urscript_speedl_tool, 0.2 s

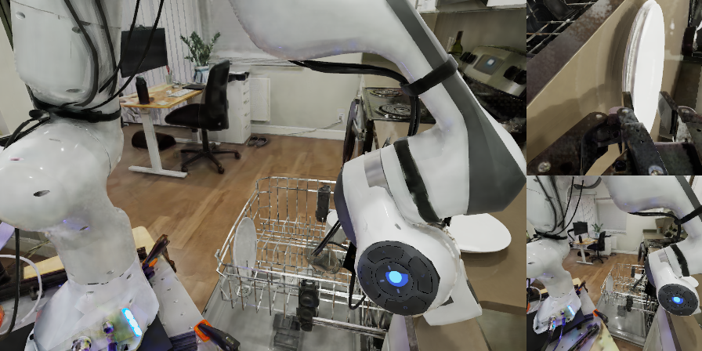R 316 366 435, 57 44 69, 29 -90 34, 26. Camera 422, -1 46 89, 100 1 0

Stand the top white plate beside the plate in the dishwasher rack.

speedl(in_tool([-0.001, 0.002, 0.029, 0.00, 0.00, 0.00]), a=5)
rq_move(176)
